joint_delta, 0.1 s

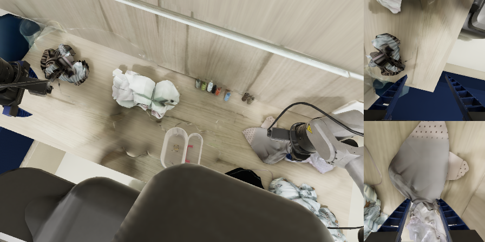R joints -51 -52 62 -75 112 -67 26, 393 -289 19, 1 0 -100, 99 14 1, 62. L joints -64 114 -101 -95 -67 -46 -1, 203 561 168, 0 0 -100, -96 -28 1, 101. Camera 120 20 906, 24 9 -97, 36 -93 0

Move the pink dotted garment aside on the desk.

R500500500500500501500460 L500500500500500500500501
